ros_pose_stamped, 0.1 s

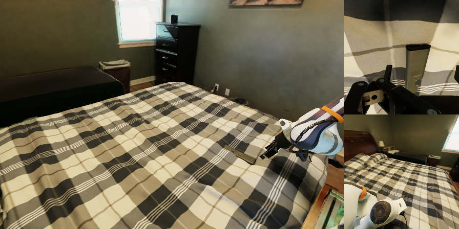R 366 -272 98, 40 7 -91, -15 99 1, 85. Camera 180 543 713, 65 -56 -52, -63 -78 5
pose: {position: {x: 0.3658, y: -0.2720, z: 0.0982}, orientation: {x: -0.070, y: 0.975, z: 0.022, w: 0.209}}
gripper: {position: 0.0854}

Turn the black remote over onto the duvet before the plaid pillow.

pose: {position: {x: 0.3723, y: -0.2759, z: 0.1015}, orientation: {x: -0.073, y: 0.973, z: 0.018, w: 0.218}}
